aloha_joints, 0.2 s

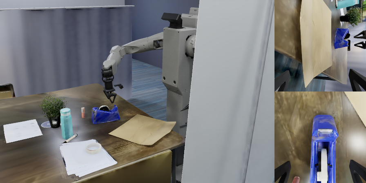R joints -67 -47 82 96 14 27 85, 560 -162 157, -9 2 -100, 25 97 0, 89. L joints -59 15 25 -130 88 42 9, 248 292 113, 75 -53 -38, 16 -41 90, 89. Torso joints -312. Base. Head 0 58. Camera 1445 1469 895, -53 -77 -34, -82 57 0
[-1.029, 0.265, 0.430, -2.274, 1.531, 0.728, 0.152, 0.99, -1.171, -0.815, 1.425, 1.678, 0.249, 0.465, 1.483, 0.99, -0.312, 0.000, 0.000, 0.000, 0.000, 1.018]

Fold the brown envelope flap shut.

[-1.029, 0.265, 0.430, -2.274, 1.531, 0.728, 0.152, 0.99, -1.171, -0.815, 1.425, 1.678, 0.249, 0.465, 1.483, 0.99, -0.312, 0.010, 0.002, 0.000, 0.000, 1.019]
